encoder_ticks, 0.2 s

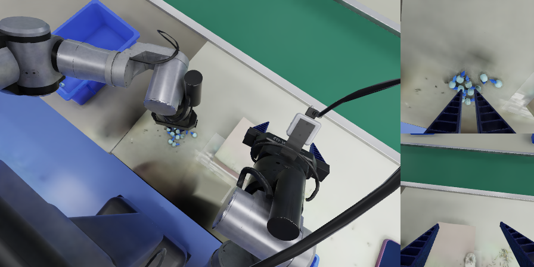R joints -11 -8 -6 -138 -13 87 -94, 441 -224 231, 80 11 -59, 16 -99 4, 103. L joints -59 24 -60 -81 56 87 0, 340 33 31, 0 0 -100, 43 -90 0, 21. Camera 196 -163 772, 23 17 -96, 61 -79 0
1921,1957,1975,481,1898,3039,982,103,1379,2324,1366,1127,2683,3033,2052,21

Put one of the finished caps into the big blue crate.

1921,1957,1975,481,1898,3039,982,103,1383,2317,1360,1140,2677,3022,2058,21
